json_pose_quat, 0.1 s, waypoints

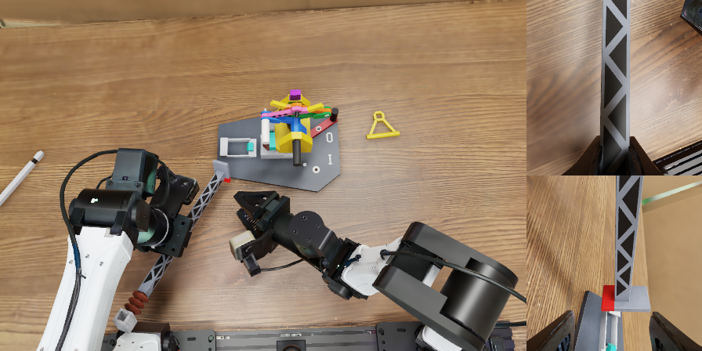R 256 90 91, 57 77 -28, 43 1 90, 48. L 191 198 133, 5 -20 -98, -35 -92 16, 16. Camera 34 27 900, 33 2 -94, -4 -100 -4
{"right": {"position": [0.256, 0.090, 0.091], "rotation": [0.087, 0.375, 0.706, 0.594], "gripper": 0.048}, "left": {"position": [0.191, 0.198, 0.133], "rotation": [0.092, 0.979, -0.176, 0.045], "gripper": 0.016}}

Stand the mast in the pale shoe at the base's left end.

{"right": {"position": [0.261, 0.095, 0.098], "rotation": [0.084, 0.374, 0.701, 0.602]}, "left": {"position": [0.192, 0.199, 0.131], "rotation": [0.089, 0.979, -0.177, 0.045], "gripper": 0.000}}
